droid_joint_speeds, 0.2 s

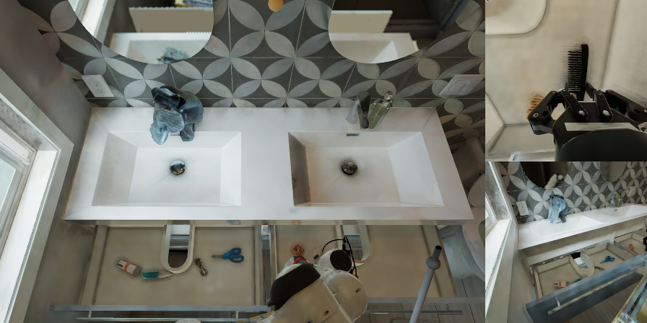R joints -81 43 7 -129 -26 168 -123, 164 -454 -234, 0 2 -100, -96 29 1, 44. Camera 86 -133 1098, 44 -11 -89, -25 -97 0

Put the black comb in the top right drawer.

[0.03, 0.09, -0.03, 0.05, -0.01, 0.04, 0.01, 0.95]
